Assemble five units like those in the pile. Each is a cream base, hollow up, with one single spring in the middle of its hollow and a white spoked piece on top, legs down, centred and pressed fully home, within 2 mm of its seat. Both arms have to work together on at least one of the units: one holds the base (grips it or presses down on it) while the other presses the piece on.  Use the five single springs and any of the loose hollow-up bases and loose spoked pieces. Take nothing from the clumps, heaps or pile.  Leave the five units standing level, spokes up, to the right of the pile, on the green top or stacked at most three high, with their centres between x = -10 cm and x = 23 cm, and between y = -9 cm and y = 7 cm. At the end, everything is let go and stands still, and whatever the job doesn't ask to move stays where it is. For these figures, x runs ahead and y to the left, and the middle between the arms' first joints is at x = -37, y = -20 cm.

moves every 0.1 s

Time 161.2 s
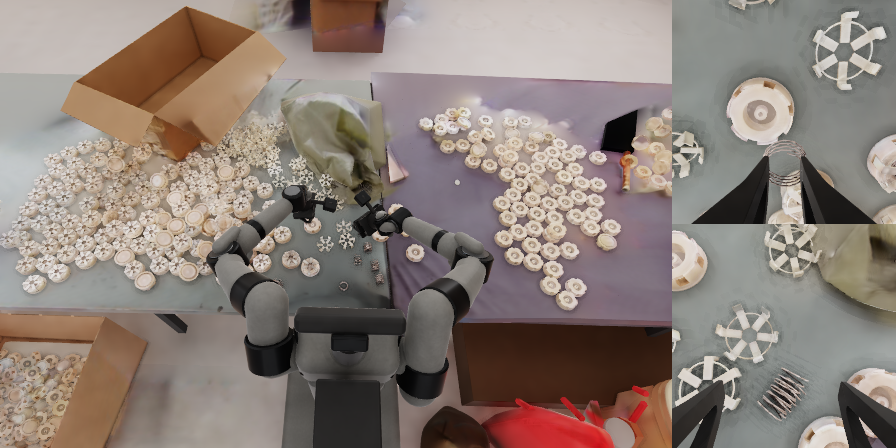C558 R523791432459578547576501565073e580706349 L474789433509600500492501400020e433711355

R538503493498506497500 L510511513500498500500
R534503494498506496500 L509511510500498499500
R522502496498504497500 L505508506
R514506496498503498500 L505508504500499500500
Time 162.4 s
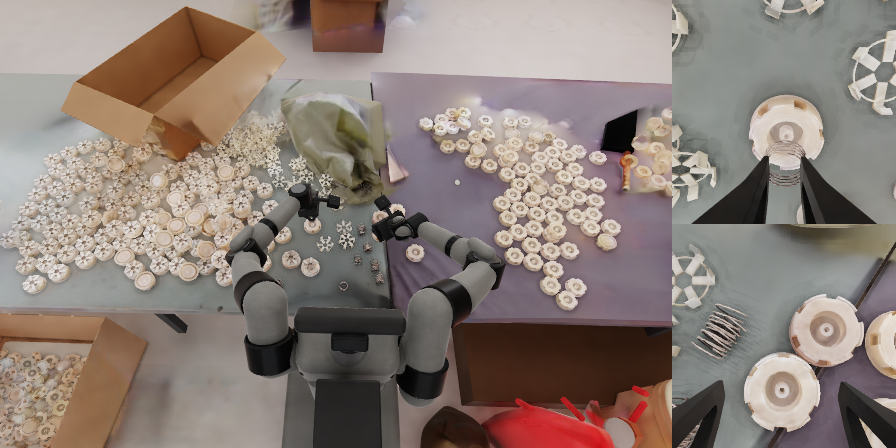C558 R539796430468582547583500556073e585706345 L477795438509600499497499400020e442715359

R498507499 L502507500
R498506499 L502507501
R500505500 L502506501
R502504500 L503504500
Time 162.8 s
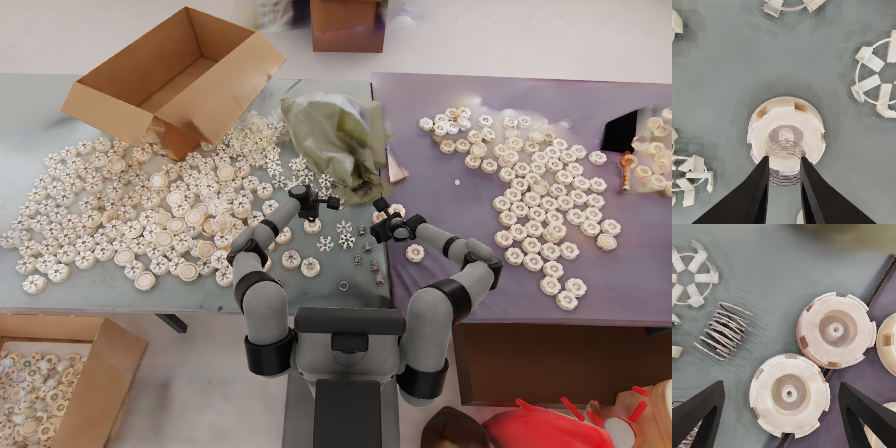C558 R538798430467582547583501556073e584707345 L477797438509600499497499400019e442716359

R503502501 L503503500
R502501501 L503502501
R502501501 L502503501
L503502501
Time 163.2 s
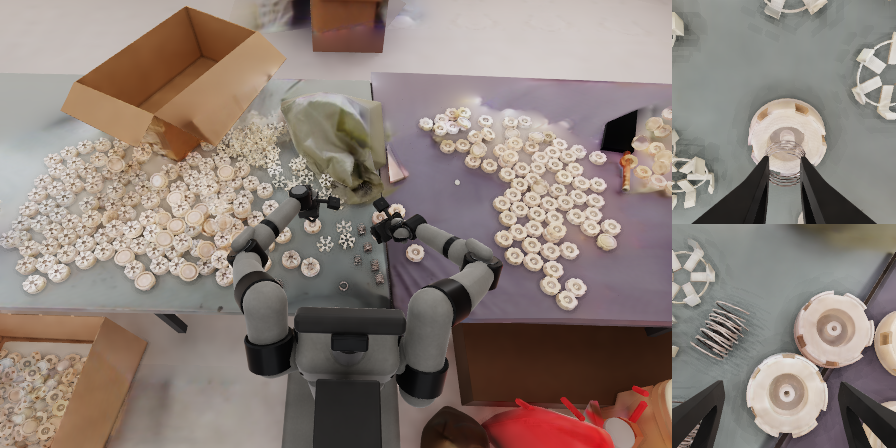C558 R538798430468582547583500556073e584707346 L477797439509600499496500400019e443716359

L501502500
hold
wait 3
L499506499
L497511498
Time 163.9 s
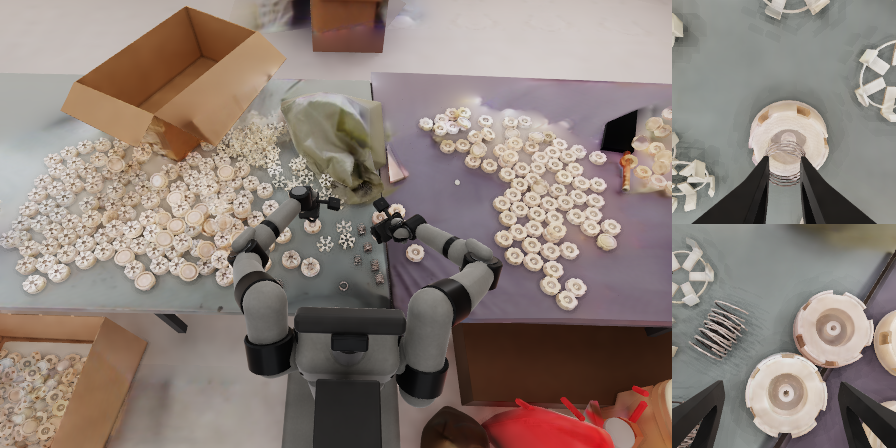C558 R538798430468582547583500555073e584708346 L477798439509600500496500400019e443717358

L499514497
L500513498
L502506500
L502504499
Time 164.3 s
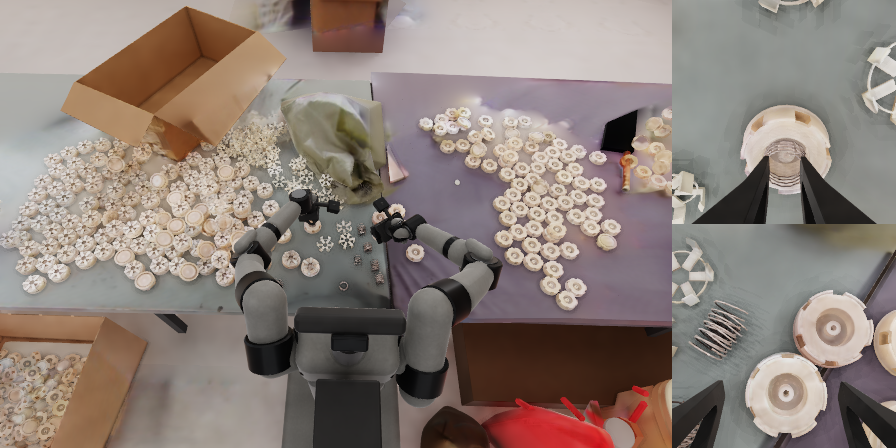C558 R538798430468582547583500555073e584708346 L477802438509600500496500400019e444718358

L500502499500499500514
L500500500500499500512
L500498500500500500508
L500498500
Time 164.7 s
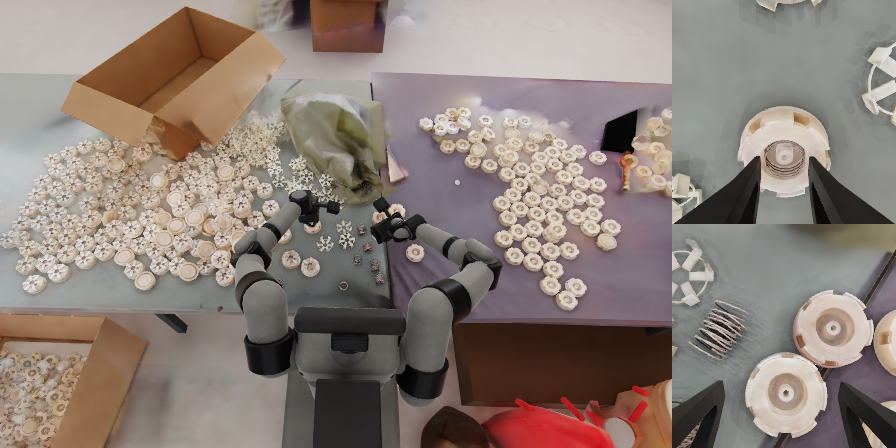C558 R538798430468582547583500555073e584708346 L477802438509600500496500400030e444719358

L502490498500497499506
L505483497501494498506
L513483492502489496515
L517486488502485494512
